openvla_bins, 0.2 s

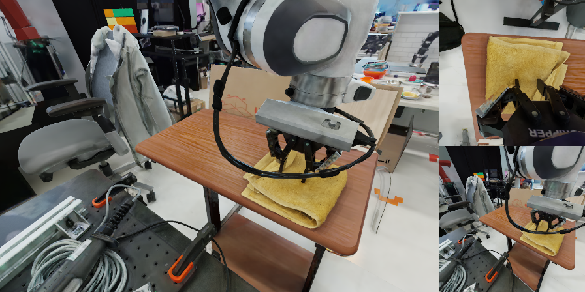R 156 57 456, -2 82 57, -82 -33 46, 44. Camera 336, -6 -84 -54

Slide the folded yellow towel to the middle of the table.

110 113 153 128 128 128 127
